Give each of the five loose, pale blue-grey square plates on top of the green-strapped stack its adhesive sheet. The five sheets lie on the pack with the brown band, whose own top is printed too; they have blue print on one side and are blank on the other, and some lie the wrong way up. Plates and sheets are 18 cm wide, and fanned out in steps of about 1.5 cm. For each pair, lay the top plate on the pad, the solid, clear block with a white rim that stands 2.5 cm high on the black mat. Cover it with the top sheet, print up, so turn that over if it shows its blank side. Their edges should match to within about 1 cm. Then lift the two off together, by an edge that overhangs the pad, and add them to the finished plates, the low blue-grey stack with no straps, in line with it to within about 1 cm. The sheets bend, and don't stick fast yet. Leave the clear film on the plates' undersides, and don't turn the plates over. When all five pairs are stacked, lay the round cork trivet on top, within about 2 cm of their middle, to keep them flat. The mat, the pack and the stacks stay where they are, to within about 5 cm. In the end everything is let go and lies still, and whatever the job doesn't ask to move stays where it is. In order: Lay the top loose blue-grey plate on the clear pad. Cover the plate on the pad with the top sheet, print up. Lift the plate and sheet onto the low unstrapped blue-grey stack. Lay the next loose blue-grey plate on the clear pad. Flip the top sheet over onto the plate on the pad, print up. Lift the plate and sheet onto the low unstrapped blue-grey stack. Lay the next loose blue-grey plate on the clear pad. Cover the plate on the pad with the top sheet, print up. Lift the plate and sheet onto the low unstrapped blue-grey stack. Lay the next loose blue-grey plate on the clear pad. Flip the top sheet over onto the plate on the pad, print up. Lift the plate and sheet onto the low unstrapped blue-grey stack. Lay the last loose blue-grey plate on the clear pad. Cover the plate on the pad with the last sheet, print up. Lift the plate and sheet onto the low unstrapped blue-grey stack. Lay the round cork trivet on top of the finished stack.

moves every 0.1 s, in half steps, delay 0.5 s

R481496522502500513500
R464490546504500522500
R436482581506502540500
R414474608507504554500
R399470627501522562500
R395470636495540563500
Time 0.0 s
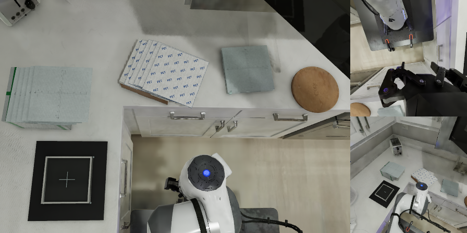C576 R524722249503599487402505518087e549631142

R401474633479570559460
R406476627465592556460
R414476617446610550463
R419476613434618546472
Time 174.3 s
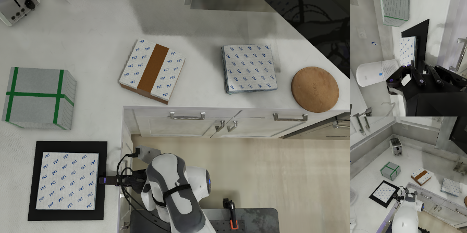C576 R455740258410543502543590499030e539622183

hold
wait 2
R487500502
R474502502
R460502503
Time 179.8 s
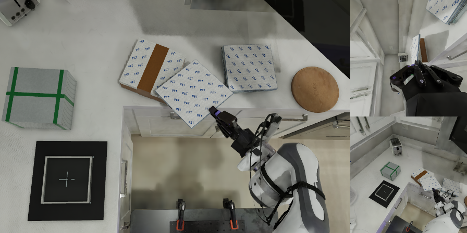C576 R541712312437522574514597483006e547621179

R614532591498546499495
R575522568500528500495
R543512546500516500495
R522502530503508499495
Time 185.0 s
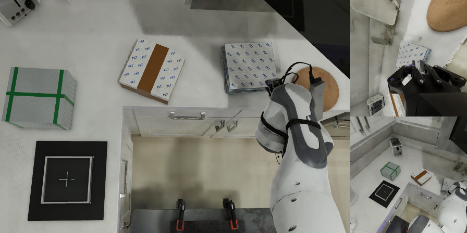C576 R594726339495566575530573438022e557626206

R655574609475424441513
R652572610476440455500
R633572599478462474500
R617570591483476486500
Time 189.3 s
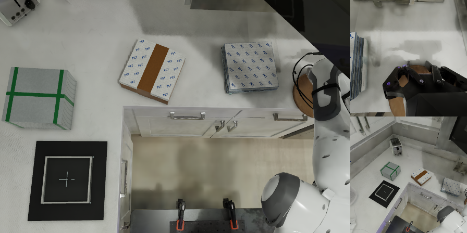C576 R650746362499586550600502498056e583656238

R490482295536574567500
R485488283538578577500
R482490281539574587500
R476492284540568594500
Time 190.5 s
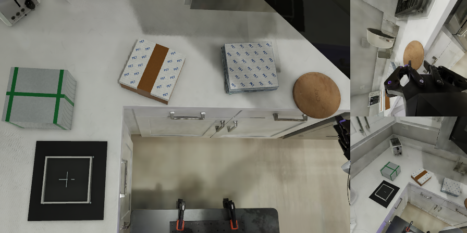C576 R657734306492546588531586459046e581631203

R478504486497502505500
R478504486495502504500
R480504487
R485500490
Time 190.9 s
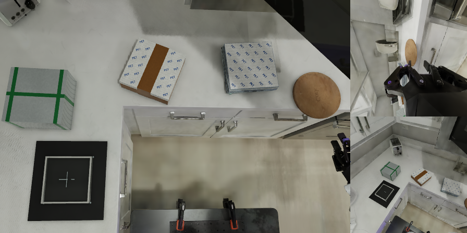C576 R656736295491536593507593464046e583631199

R491498491
R498500495
R502502496
R505506498
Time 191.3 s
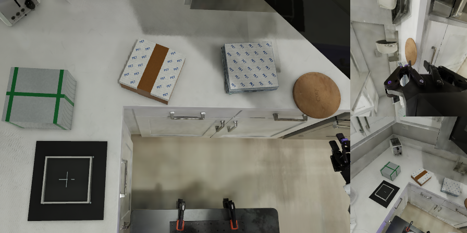C576 R655737294490536593504593464046e582631199

R504506500
R504506502
R502504501
R502504501
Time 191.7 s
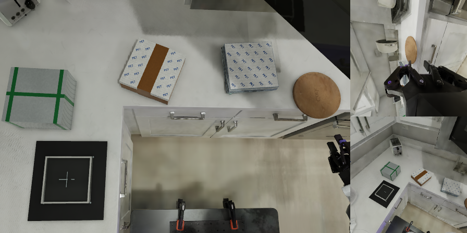C576 R653736293490536593503593464046e581630198

R502504501
R502504501
R502504501
R502502501
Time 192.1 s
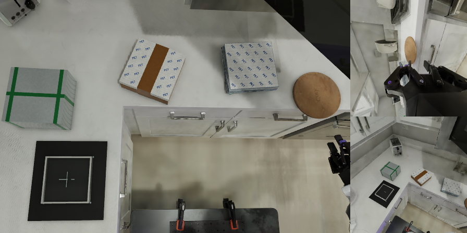C576 R653736293491537592503593463046e580629198

R502504501
R502504501
R502502501
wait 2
R504500502
R504500502
R504512518506500501500
R503524531513500500500
R503538554521500502500
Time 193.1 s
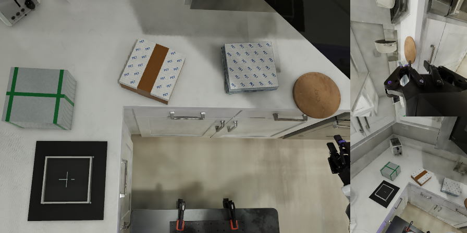C576 R653737293491538592503593462046e581630198

R501546573531500501500
R501548587531500501500
R504546593530500498500
R505530591526500498500
R505514587522500498500
R506500574515502497500
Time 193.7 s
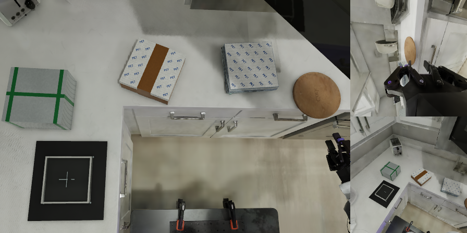C576 R653740296490534594502594466046e584632201

R505492562512502495500
R504488548509502496500
R505490537507504495500
R507492524506504497500
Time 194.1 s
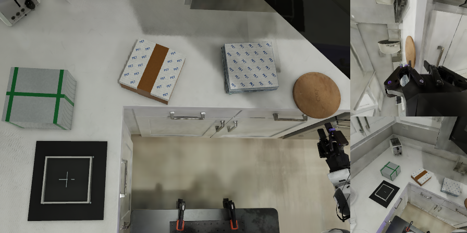C576 R652747308489523597500597477046e592640208

R508494515505504496500
R507496508505504496500
R506496506504504497500
R506496506504504497500
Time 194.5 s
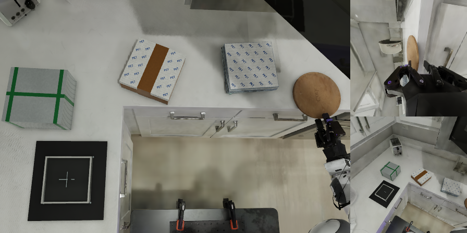C576 R652748317488520597500598480046e595643212

R506494506504504497500
R504496505505504496460
R503498504502504496460
R502500501501502498460
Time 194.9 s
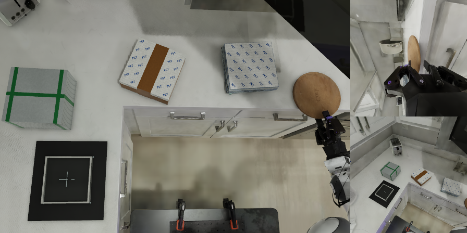C576 R652748318488519597500598481046e595644213

R501500498500502500467
R499500497500500500476
R499498497500500500485
R499500497500500500489
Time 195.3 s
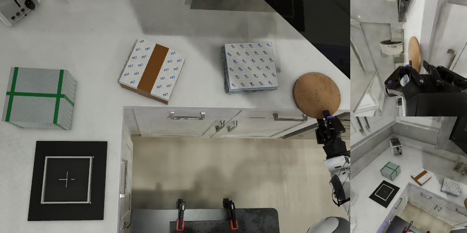C576 R652747319489518598501598482043e595644213

R499500497500500500489
R499500497500500500489
hold
hold
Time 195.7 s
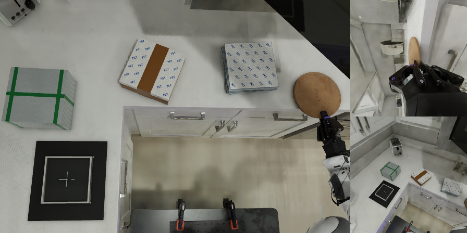C576 R653747320490517598501598483011e595644213

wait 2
R499482497
R499464497502500501490
R494432499504500500490
R489406499506500501490
R467382503505498503490
R446370507503496506492
R406374518499492506492
R374386527494490506492
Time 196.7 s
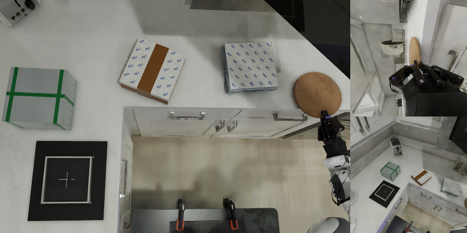C576 R653745320490517598502599484011e595643212

R337412537489486503492
R313436542486484504492
R304454544486484504492
R304464544489484503492
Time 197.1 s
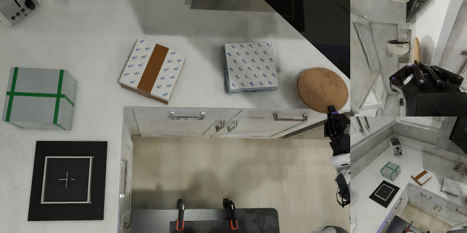C576 R651731322490513599503599487009e589638209

R314474541489486503492
R327480538489488503492
R358490532491490504492
R384496526494492503492
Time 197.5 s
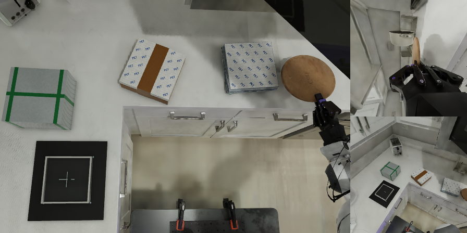C576 R630720329482517597505599484009e576630205

R429494514495496504492
R466492504
R488486501
R498484499
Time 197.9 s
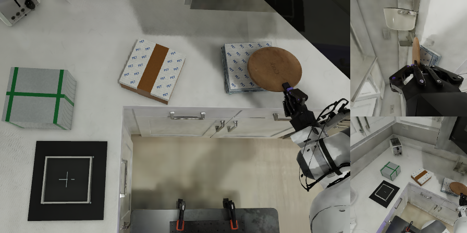C576 R602718336474523594508597479009e567627204

R498482499
R496482500
R496484500
R496488500
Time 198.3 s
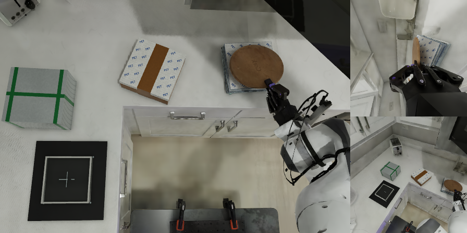C576 R591720339471525592509597476009e564626204

R496492498
R496498498
hold
hold
hold
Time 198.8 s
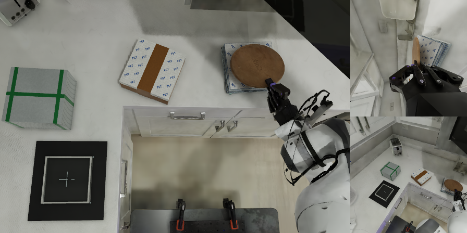C576 R591718339472525593508597476009e563626203

hold
hold
hold
R501508512
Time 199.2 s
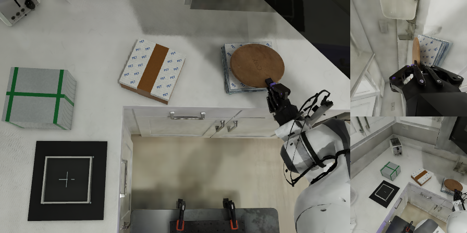C576 R590718339472525593507597476009e562625203

R499518522
R499526531
R499534540
R504530539
R507524533
R509516525
R510510519
R509514516490500490518
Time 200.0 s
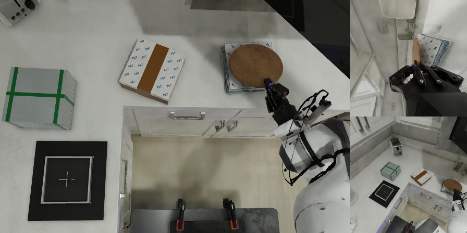C576 R589719339471525593505597476009e563626203

R506522515477500488518
R501530510460498485517
R494534506447498485508
R494532506446498487500
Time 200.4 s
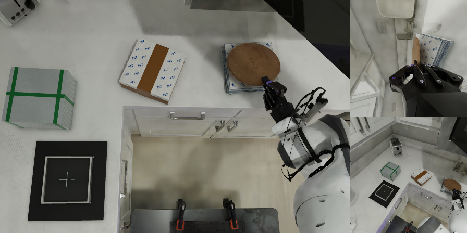C576 R589721342471524593505597476009e564627206

R497526505450500487500
R500518504468500492500
R503516504481502497500
R504514502490502501500
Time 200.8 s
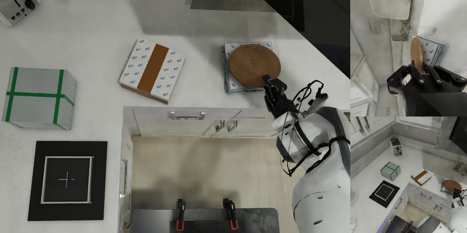C576 R590725343474537589511593464026e564627207

R504516500493502501500
R507512492
R508510486
R510506473
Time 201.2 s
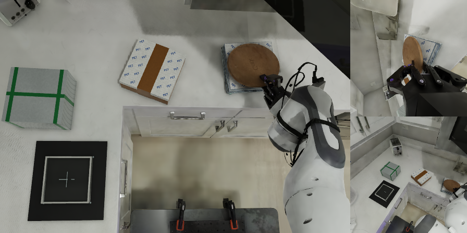C576 R589727344476558578518582445026e562627208

R512504461
R516498441499498502500
R519488424503498504500
R517470405509496505534
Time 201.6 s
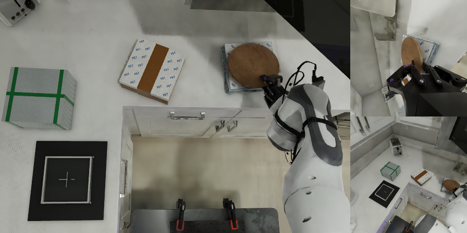C576 R590728343477559577517580443026e562627209

R517454393515494506534
R516440386521494507530
R513432384526496507521
R505436394527496508512
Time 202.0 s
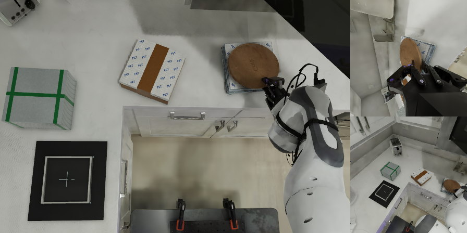C576 R592729341479560577516580442026e562627208

R499442404526496507500
R491460432519496506500
R486474454512496502500
R483486473508496502500
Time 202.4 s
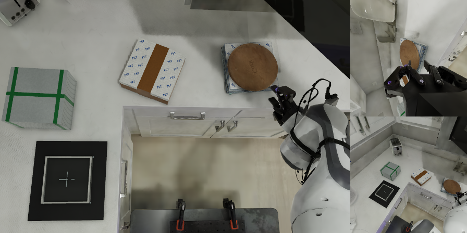C576 R597726332477557579515582445047e560624201

R483492482506496501500
R486494483506496501500
R486496483506496501500
R490494485
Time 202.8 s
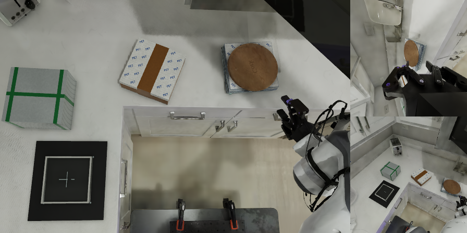C576 R600718320476547585512588454060e555622190

R495494488
R499494493
R499498497
hold
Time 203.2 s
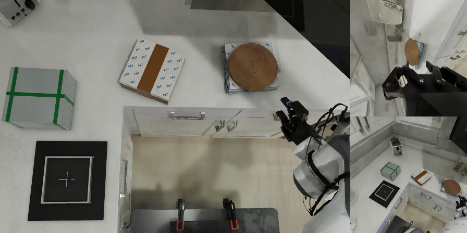C576 R599717318475546585512589456060e554622188

hold
R501502503
R501502503
R501502503
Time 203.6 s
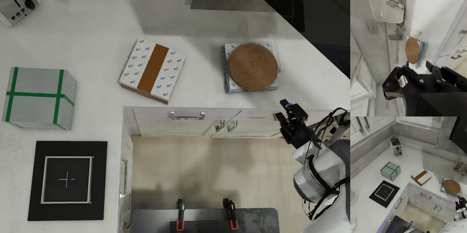C576 R598716316474544586512590458060e553621187

R501502503
R501502503
R501502503
R501502503
R501502503
R501502503
R503502504
R503502504
R503502504
R503502504
R503500504
R503500504
R504498502
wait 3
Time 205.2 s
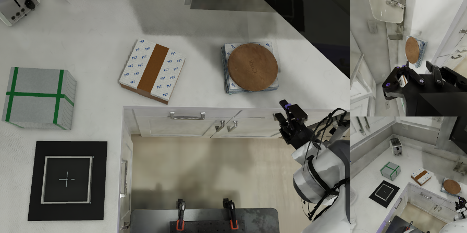C576 R598716316473544586512590458060e552621187

hold
hold
hold
hold
hold
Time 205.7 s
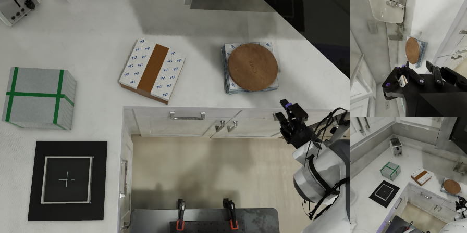C576 R598716316474544586512590458060e553621187

hold
hold
hold
hold
